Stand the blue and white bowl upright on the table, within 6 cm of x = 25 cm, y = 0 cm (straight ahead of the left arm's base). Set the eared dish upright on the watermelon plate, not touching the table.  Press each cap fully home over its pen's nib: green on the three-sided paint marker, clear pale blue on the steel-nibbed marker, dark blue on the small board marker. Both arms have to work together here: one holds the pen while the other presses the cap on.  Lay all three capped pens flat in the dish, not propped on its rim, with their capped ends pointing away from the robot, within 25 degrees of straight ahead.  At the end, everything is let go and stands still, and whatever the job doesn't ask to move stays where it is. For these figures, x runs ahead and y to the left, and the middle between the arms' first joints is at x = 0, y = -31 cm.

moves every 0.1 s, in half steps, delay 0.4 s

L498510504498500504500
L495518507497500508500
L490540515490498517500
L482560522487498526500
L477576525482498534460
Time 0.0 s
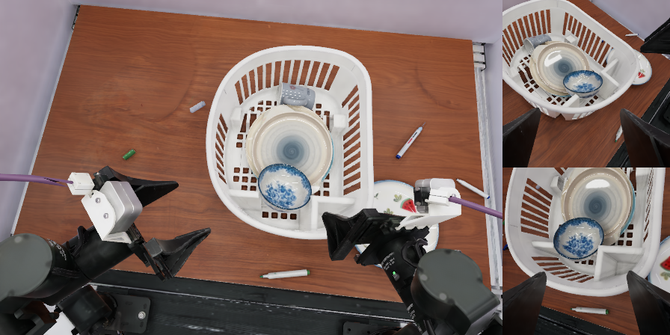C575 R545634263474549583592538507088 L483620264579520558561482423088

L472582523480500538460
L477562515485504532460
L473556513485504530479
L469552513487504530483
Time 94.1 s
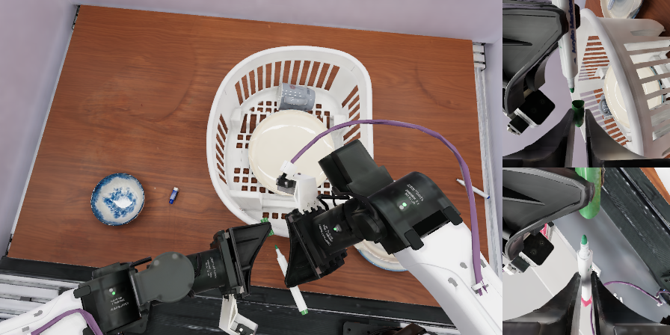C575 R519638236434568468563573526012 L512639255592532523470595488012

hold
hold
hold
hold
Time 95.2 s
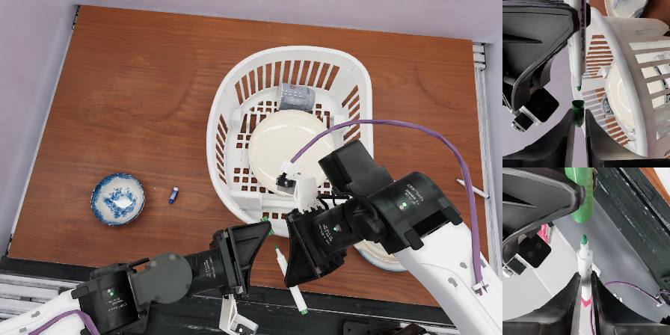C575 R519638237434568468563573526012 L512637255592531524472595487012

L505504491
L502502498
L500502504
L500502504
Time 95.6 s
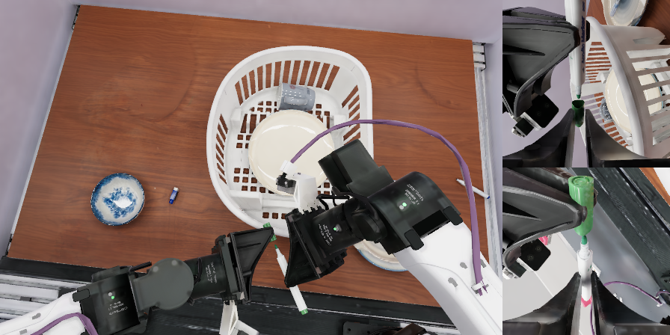C575 R519638237434568468563573526012 L514638252593531521472595486012

L500502504
hold
hold
hold
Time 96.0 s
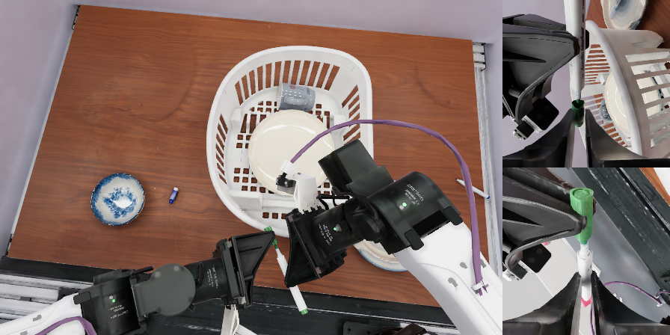C575 R519638237434568468563573526012 L514638252593531521472595486012

hold
hold
hold
hold
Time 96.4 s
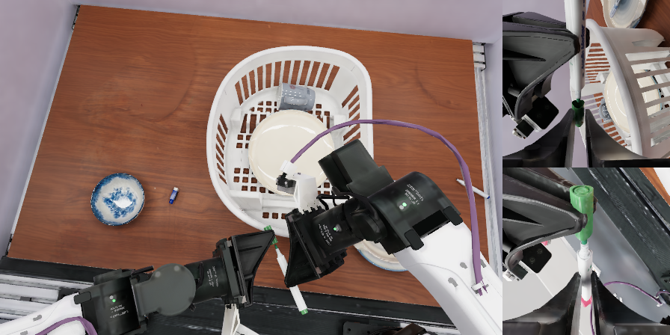C575 R519638237434568468563573526012 L514638252592531522472595486012

L502500496
L502500496
L503500494
L503500494
L505500491
L505498489
L505498487
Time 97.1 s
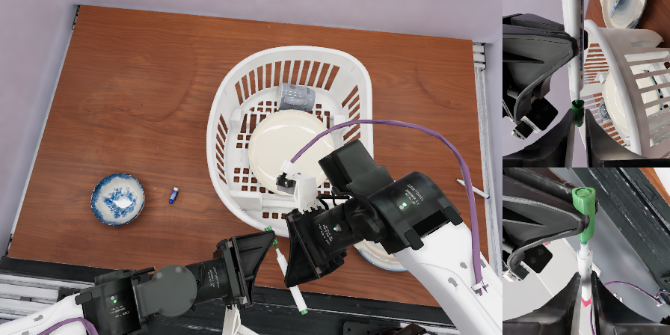C575 R519638237434568468563573526012 L514638251593531522471595486012

L505500487
L507500487
L506502485
R494502519508500503490 L513502470498508498490
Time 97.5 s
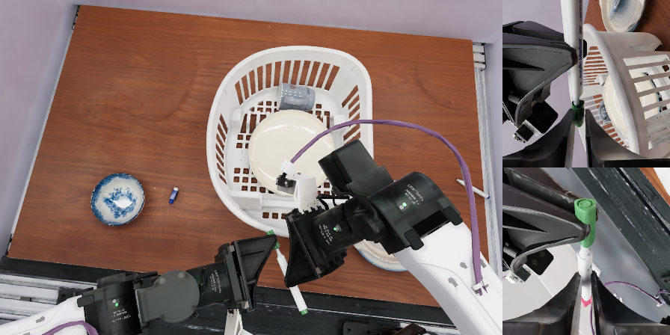C575 R519638237434568468563573526012 L515638250592531522471595486012

R488502536517502508490 L519500452496520496490
R482502552525502511490 L525500433494532497490
R475502569534502514490 L529500416491542495490
R472502577538504516490 L530498410489546495490
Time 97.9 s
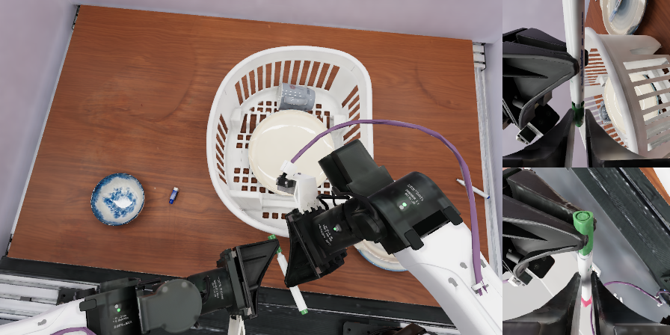C575 R519639237434569468564573526012 L516638248592531523472595486012

R471500582542504518490 L530498406489548495490
R471500582540504518490 L530498408489548495490
R471500582540504518490 L530498408489548495490
R480502555527502511490 L521500437494534497490
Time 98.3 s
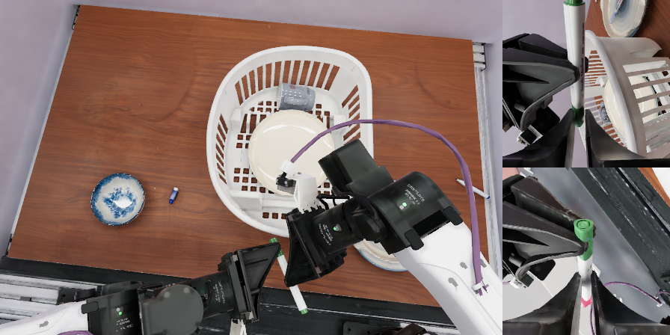C575 R519639237434569469564573526012 L516638247592531523472595486012

R488502534519500508490 L514500462496520498490
R489502529515500506490 L514502466496518498490
R494502517508500503490 L508502481498510498490
R498500504502500502490 L501502494500504500490
R501500494498498500490 L496502504500498500490
R505498487494498499490 L493502513502494502490
R506498481492498497490 L492502519502490502490
R508498477489498495490 L490502521502490502490
R508498479489498495490 L490502519502490502490
R508498481489498495490 L490502519502490502490
R507498487494500497490 L495502511502494502490
R505500491496500498490 L497502506502496500490
R502500498498500500490 L498502502500500500490
R500500502500500500490 L502502498500502500490
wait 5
L500502498500502500518
L500502498500502500518
L500502498500502500516
hold
hold
hold
hold
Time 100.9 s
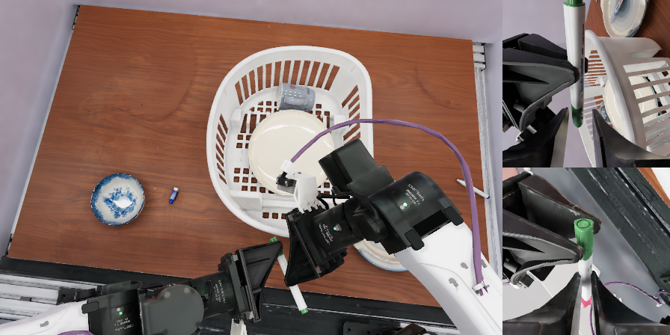C575 R519638237434569469564573526012 L516638247592530523472595486028

L492500497
L485498496502500498500
R510502503502502498490 L467494496501498494500
R519502508502504496490 L451492493501498490500
R543502522505512487490 L439494499495494489500
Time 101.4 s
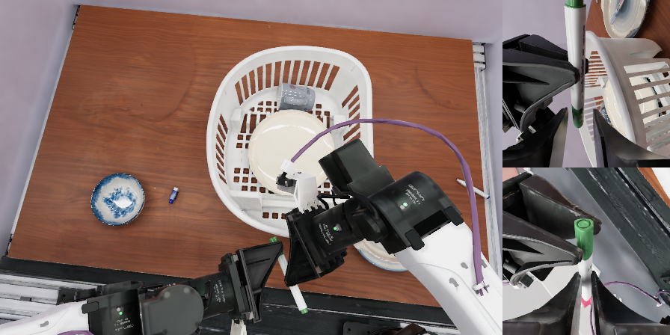C575 R519638237435569469564572526012 L516637247593530522472595486028

R564502533508518481490 L434498507489488489500
R581504541511524475490 L442510520479482494500
R591504540513524472490 L447528532472478501500
R584506531513522472490 L458544537469476507500
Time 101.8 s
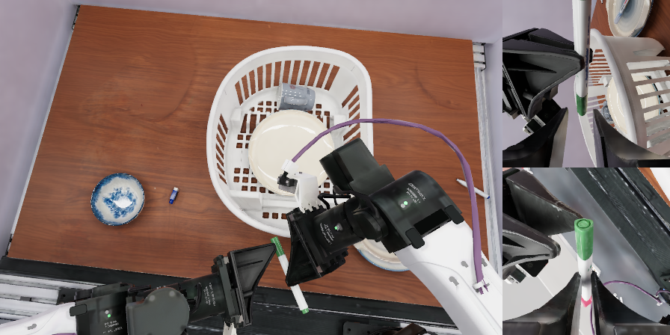C575 R521639238435570471566571523012 L510633245595523523480597487028

R588506529515520472490 L460554537465474510500
R590506528517520474490 L458554537463474510500
R590506528517520474490 L456548539465474508500
R594510528517522474490 L454544541467470508500
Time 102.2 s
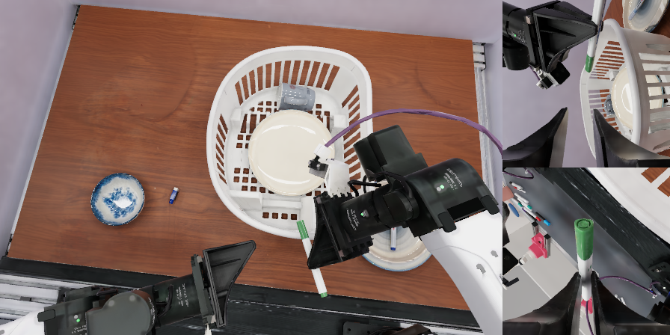C575 R533640246439577481576563515012 L504631249594519528488596477028

R593512526515522472490 L456542537467472508500
R593514526515520474490 L457540533467472508500
R595522524515520472490 L454538537466470506500
R595528522513520472490 L454530537466468504500
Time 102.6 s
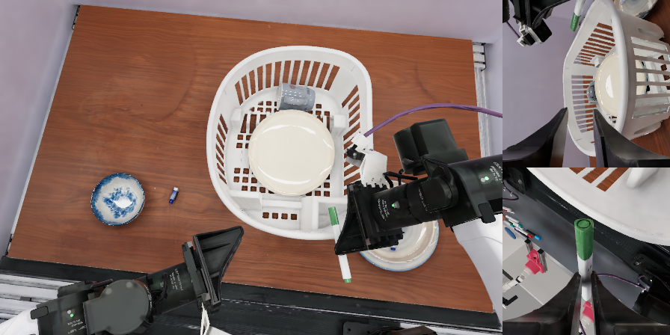C575 R545641251446584492583555508012 L500635254590524535490592462028

R593532522513520470490 L456526537468468503500
R591544522513518470490 L456522535468468501500
R589552524513518470490 L456524535470468503500
R587556525513516470490 L455528533470468503500
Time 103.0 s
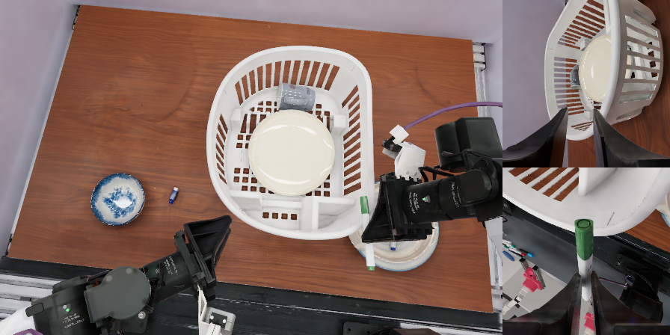C575 R557643255453588500588547500012 L495640258586531541493586450028

R583564527511514469490 L453532531468468503500
R578570530511512469490 L453532529468466503500
R572574528509510469490 L455530529470468503500
R560586530507508469490 L455530527470468503500
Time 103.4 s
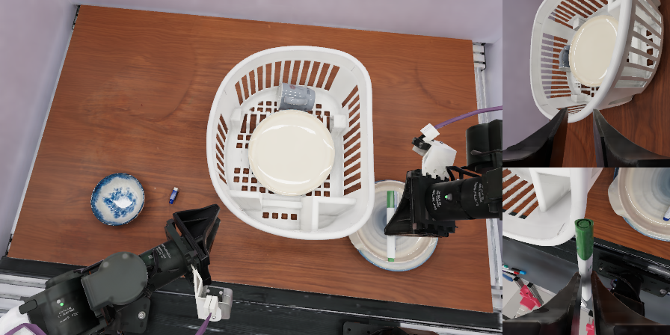C575 R569649258463592507592538492012 L490642263580536548501579439028

R550596531505504469490 L453532527468466503500
R539598530505502471490 L454530523470466503500
R527600529501500474490 L452530521468466503500
R515598529501498476490 L452532521468464503500
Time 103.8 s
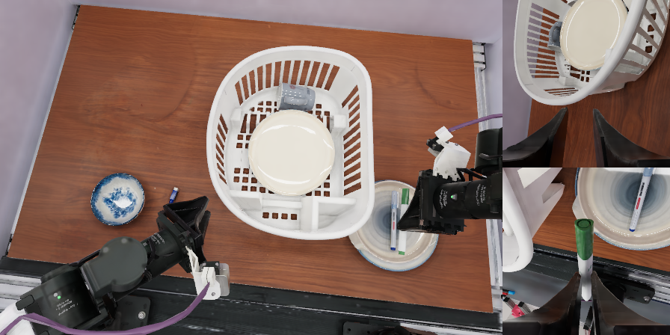C575 R578660261475596512596527487012 L484647268572543554511570429028

R507586525502496478490 L452530519472466503500
R504578518498498482490 L454530517472468503500
R505566513496500484490 L455528513474468503500
R505558510493502487490 L457524515476470503500
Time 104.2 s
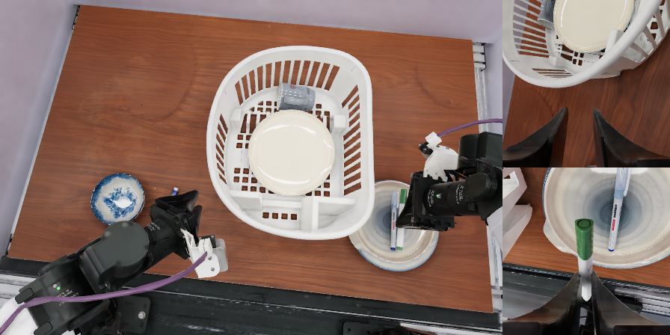C575 R581671264482598510597519488012 L480650271566550557520561424028

R502552504493502489490 L465520510478474502500
R504544500491502491490 L465518508480476502500
R506536497491502493490 L468516505482478502500
R506534495491502493490 L468514505484480502500
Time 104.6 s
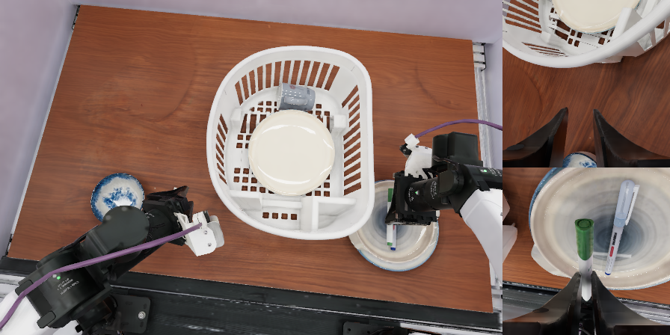C575 R580681266486599506598515491012 L475654274558556559531552420028

R506530495491502493490 L470514505484480504500
R506524497495502492490 L474512503486484504500
R506522499495502492490 L476512503486484504500
R506522501495502492490 L474512503486484504500
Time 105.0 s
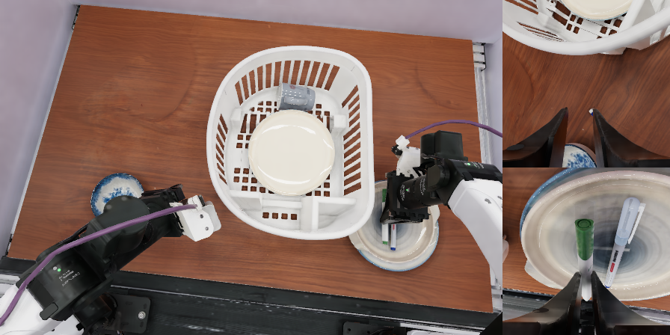C575 R579686266486599501599514490012 L472656275553560560538546420028

R506518501495502492490 L478510502488486503500
R506512503497502492490 L480506500490490503500
R509504505501502492490 L486504498494492503500
R507502507503502492490 L486502498494494503500
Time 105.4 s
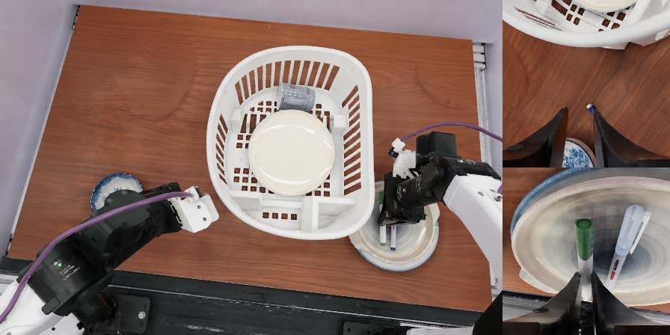C575 R579689265485599497598514490012 L470657276550562560542542420028

R507502505503502492490 L488500497494494503500
R507502505503502492490 L488500497496494504500
R507502505501502492490 L490500497496496504500
R507502505501502494490 L490502499
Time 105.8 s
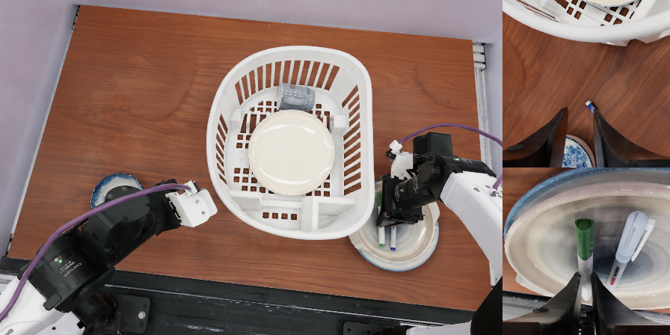C575 R579690265485599495598514490012 L469658277549564560545541420028

R507502505 L492504499
R506500503 L494502501
R504500504
hold
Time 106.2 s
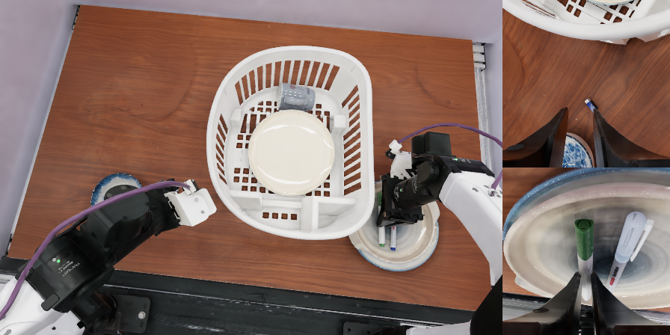C575 R580690265487599495599512489012 L469658276547565559545540420028

hold
hold
hold
R500500500500500500514 L500500502500498498500
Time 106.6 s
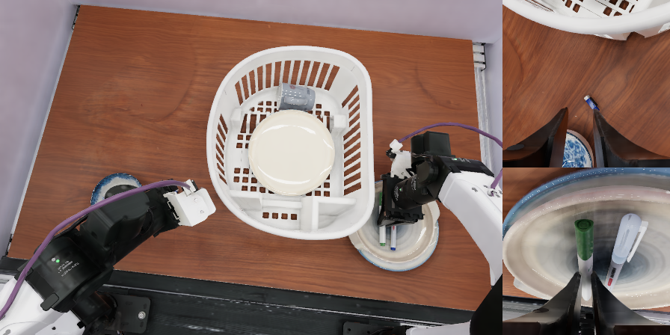C575 R580691265489599496599511489012 L468658276547566559545540420028

R500500500500500500511 L496502502498496498500
R500492500504500502510 L490508505492490497500
R498486498506500501500 L485512508488484497500
R498470498512498501500 L479518508482478498500
R500454498518496500500 L477524507480476498500
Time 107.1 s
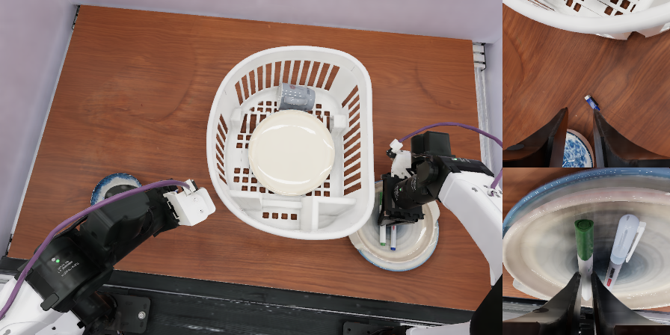C575 R581691266490599496599510489023 L468658276546566559546539420028

R510440499522490500500 L475526507478474498500
R520436496522482500500 L474530505475472497500
R535448492512468499500 L474528505475472497500
R549458493506458499500 L476528503475472497500
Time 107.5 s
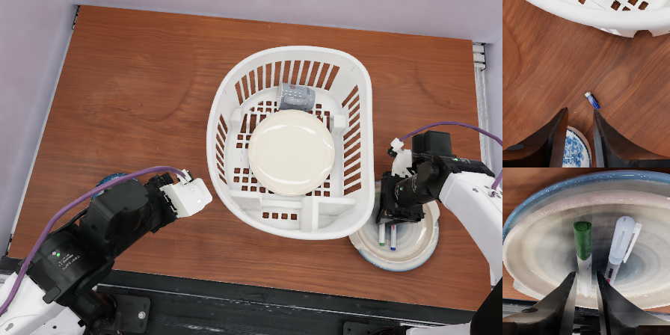C575 R581689267490600500599510489023 L465660278541569559553534423028

R561464503502450500506 L478528500475472497500
R566468513504444500506 L480528500474472497500
R568480519502440498505 L480530500474472497500
R566494517498436500500 L482530500474470497500
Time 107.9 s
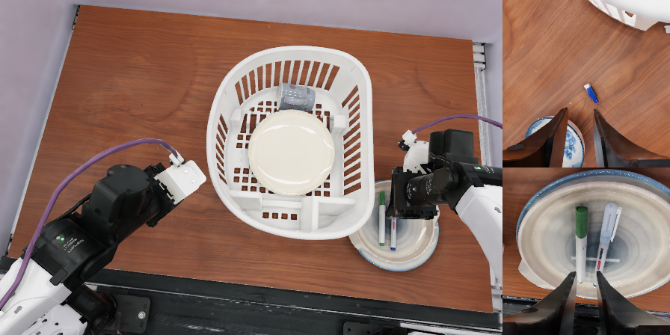C575 R585680269492599510600508499023 L461664280534575557564526428028

R567502521498436500500 L484532498474472497500
R569504525500436502500 L486532498474472497500
R571506526502436502500 L488532497474472497500
R573508528504436502500 L490532497474472497500
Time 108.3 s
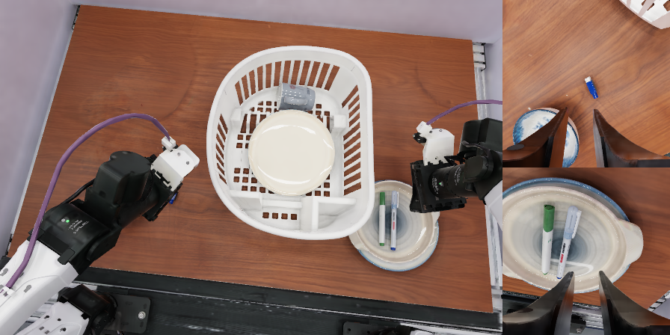C575 R599676274494599512597503524028 L458668281526582552576516437028

R546508517502450504500 L493524495480480498500
R546512517503450506500 L497526494480480498500
R548514519503450506500 L499528494480480498500
R542514520503456506500 L499524494482482498500
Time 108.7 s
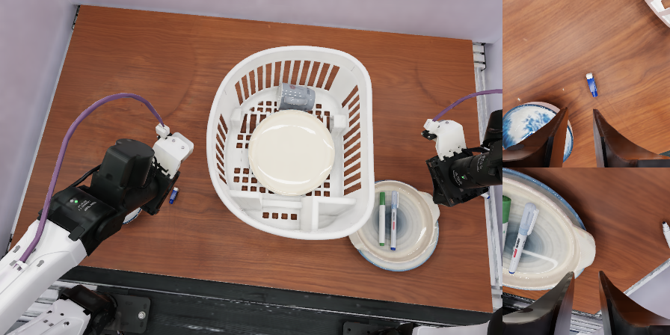C575 R612676280494599512588499547028 L456672282520587546584509447028

R552518516504458504500 L499530494480480498500
R547518511504458504500 L501528494482482498500
R550516515506458503500 L504528496482482498500
R531512511505468506500 L501522494486488500500
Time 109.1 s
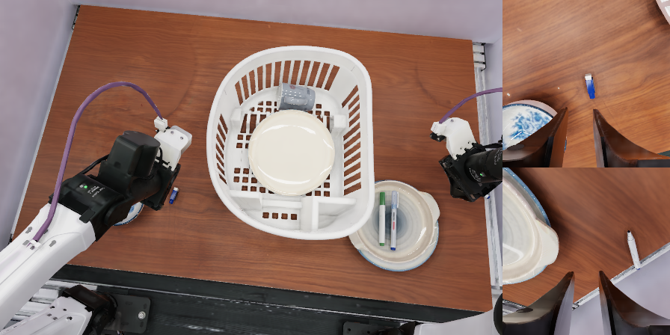C575 R620678283494599513579497561028 L456675283517590541588505453028

R523514510505472506500 L503518494486490500500
R517512510505474508500 L503516494488490499500
R519512510505476508500 L503516494488490499500
R519512510505478508500 L501518490488492501500
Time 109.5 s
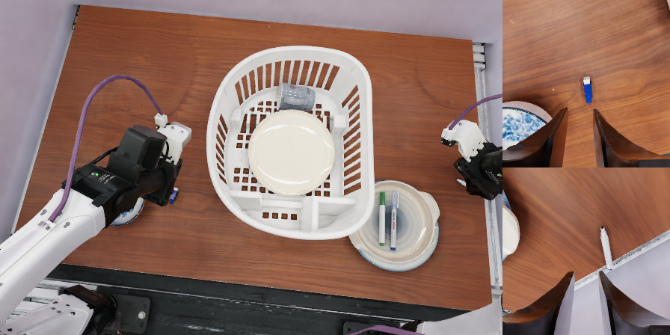C575 R630680284494599513568494573028 L457679284514592536592502461028

R513512505503482508500 L501516490488494501500
R505510506503484508500 L501512490490496501500
R503508506505484508500 L501512490490496501500
R504510504503486508500 L501514488490496501500
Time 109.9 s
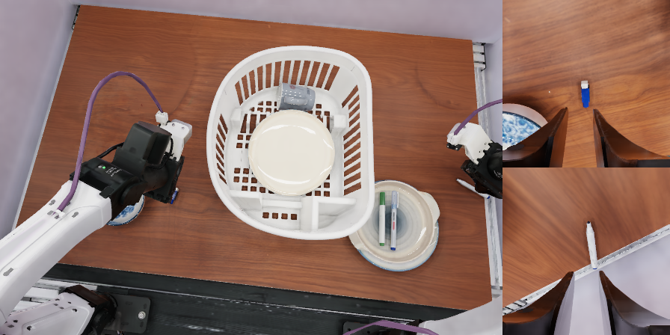C575 R635681286494599513562493578028 L458681284513593534594500465028

R506510503505486508500 L503514488490496501500
R507510505503488508500 L501514488490498501500
R498510504503490508500 L501510488492498501500
R494506505503492510500 L501508488492500501500
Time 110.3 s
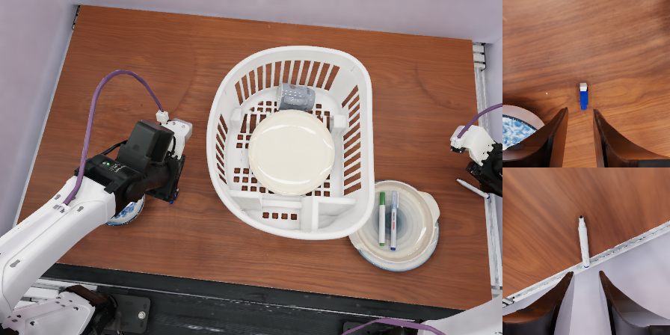C575 R637681286495599514558492581028 L458682285512594532595499467028

R490506501503494510500 L501506488492500501500
R490506501503494510500 L501506488492502501500
R488506501503496510500 L498506486492502501500
R488506501503496510500 L498506486494502501500
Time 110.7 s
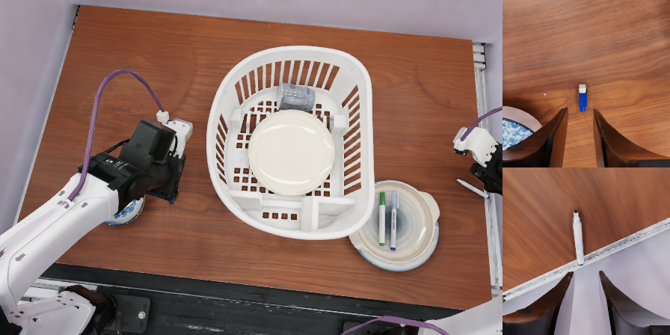C575 R638682287495599514555491583028 L458683285512594531595499469028

R490506501503496508500 L501504488
R492506499501498506500 L501504492
R494506497 L501504494
R494506497 L500502496
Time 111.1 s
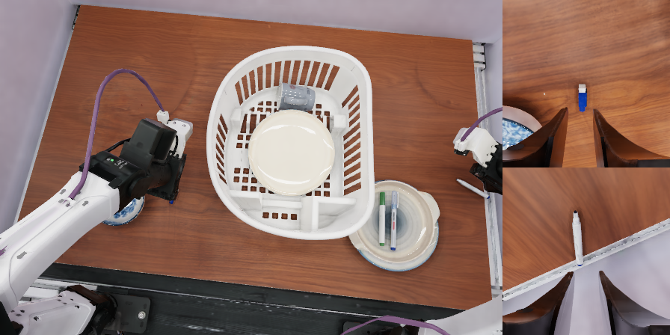C575 R638682287493599515555491583028 L458683284511595530595499469028

R495504494 L500502496
R497502494
R497502494
R498502496
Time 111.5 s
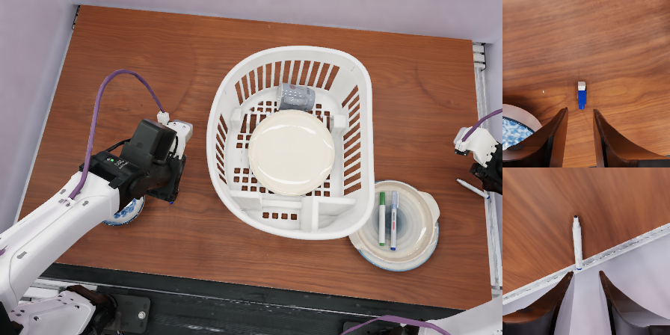C575 R637682287491598516554491584028 L458683284511595529595498469028

R498502496
R498502496
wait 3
R498520496494500503500 L500520496492500505500
R498534496492498505500 L499534494489500507500
R497544494491498507500 L499544492485500508500
R500538496492498505500 L500538496489500507500
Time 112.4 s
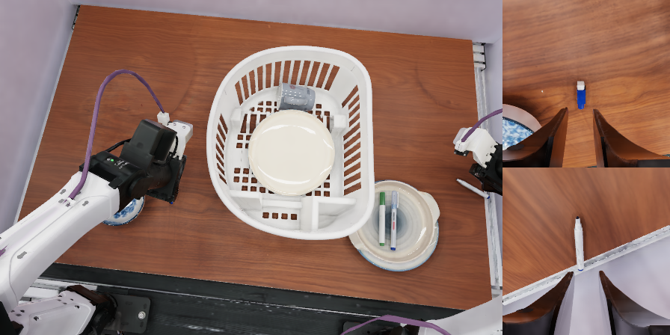C575 R637682287491598516554492584028 L458683283511595528595498469028

R500528500494498503500 L502528502492500505500
R502518504 L505520506494500503500
R505516506498498500500 L505520510496500502500
R505518506498498500500 L507518511496500502500
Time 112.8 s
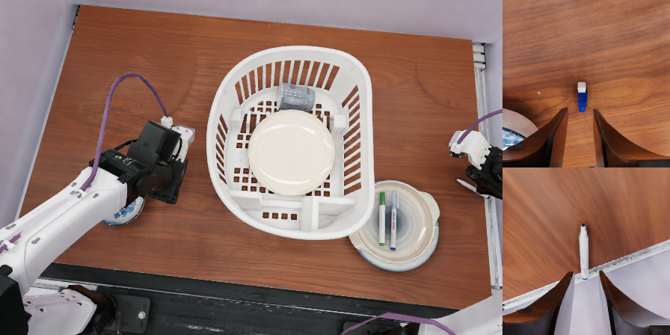C575 R636689286487599510554498584028 L457689281508598521595499469028

R507514507 L508512515
R507512509500498500500 L510510517500500500500
R509510509 L512508521500500500500
R509504511 L512504521
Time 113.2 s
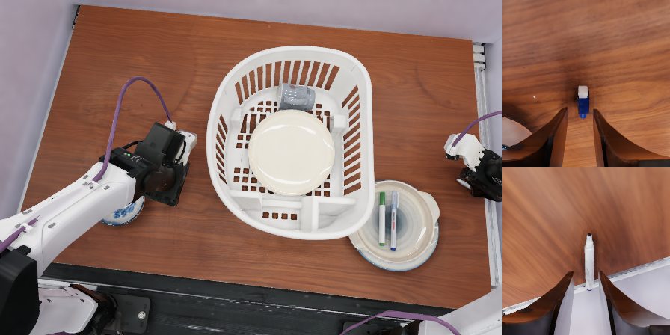C575 R636692285485599507554502584028 L457693279505599515595500469028

R509500513 L510504521
R509500513 L510504519
R509500513 L510504519
R509500513 L510504519
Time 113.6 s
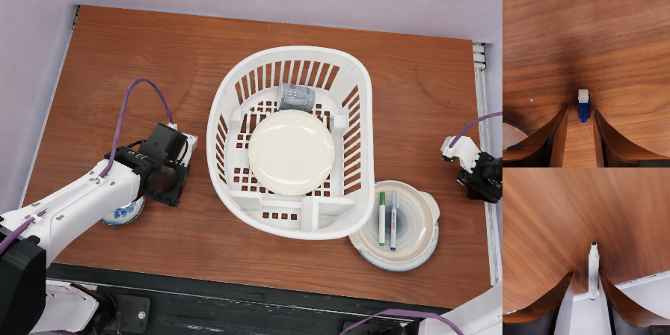C575 R635694284484599506554504584028 L457694279504599513595500469028

R509500513 L510504519
R509500513 L510504519
R509500511 L510504519
R507500507 L510504519
R505500506 L510504519
L510504519
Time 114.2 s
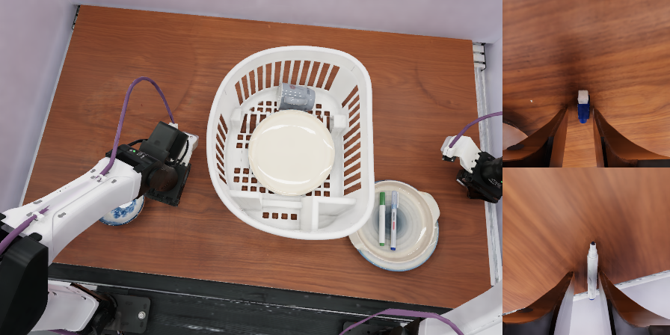C575 R636694285484599506554503584028 L457694279504599513595500469028

L510504519
L510504519
L510504519
L510504519
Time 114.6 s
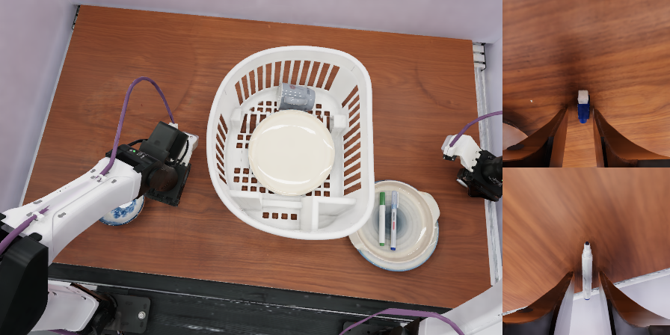C575 R636694286485599507553502585028 L457694279504599513595500469028

L510504519
R500502498 L513500531
R500506498 L516496540
R500506498 L516496540
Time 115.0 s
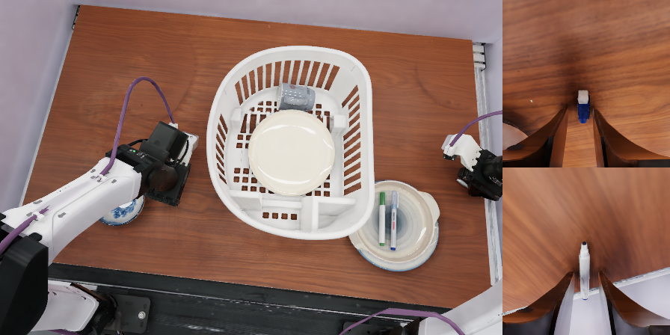C575 R637694286485599508553501585028 L457694280504599513595500469028

R500506498 L514496533506500497500
R500506498 L511500523506502499500
R500506498 L510504519506502499500
R500506498 L510504519506502499500
R500506498 L506504521
R500506498498500500473 L506504521506500499472
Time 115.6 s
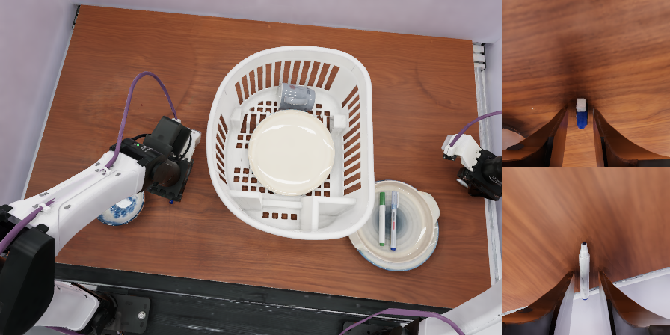C575 R637694286485599508553501585028 L458694282504599513595500469028

R500506498498500500473 L506504521506500499472
R495504492496500502482 L506504521506500499482
R491504487492500505493 L504504520506500501491
R491504487492500505493 L504504520506500501491
R491504487492500505493 L504504520506500501491
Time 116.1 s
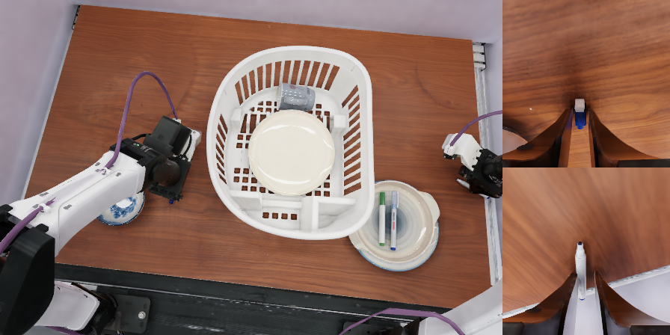C575 R638694288487599510553498585008 L459694282505599512595499469011

R493496487494500503493 L504496520508500499491
R493488489496500502493 L504490520510500499491
R482470486500502502493 L502466518513498493490
R470452483500504502493 L500442516517496488490
R443428472501510506493 L501406508518490478490
R416402465501516510493 L500376498517486470490
R387380458502522514493 L510362479510482463490
R405394476503516512493 L511402475501486472490
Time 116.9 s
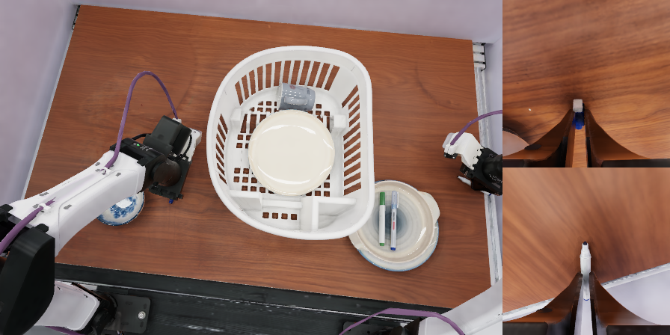C575 R638694288487599510553499585008 L459693283506599514595499469011

R392400468502520516493 L527398469499484468490
R383410456496524523493 L549394467500480464490
R363406441493530527493 L566374463503476457490
R388414454494522523493 L557392474506480465491
